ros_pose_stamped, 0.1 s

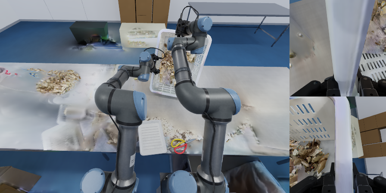R 936 -264 515, 83 28 -49, 54 -15 83, 25. L 827 -103 204, 48 -28 -83, -40 -91 7, 25. Camera -67 -30 923, 65 1 -76, 2 -100 1
right_pose: {position: {x: 0.9358, y: -0.2642, z: 0.5150}, orientation: {x: 0.607, y: 0.613, z: 0.453, w: 0.225}}
right_gripper: {position: 0.0248}
left_pose: {position: {x: 0.8268, y: -0.1030, z: 0.2044}, orientation: {x: 0.938, y: -0.189, z: 0.276, w: 0.091}}
left_gripper: {position: 0.0252}

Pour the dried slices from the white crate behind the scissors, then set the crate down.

right_pose: {position: {x: 0.9224, y: -0.2732, z: 0.5269}, orientation: {x: 0.579, y: 0.618, z: 0.474, w: 0.241}}
right_gripper: {position: 0.0000}
left_pose: {position: {x: 0.8276, y: -0.1204, z: 0.2003}, orientation: {x: 0.933, y: -0.174, z: 0.302, w: 0.085}}
left_gripper: {position: 0.0004}
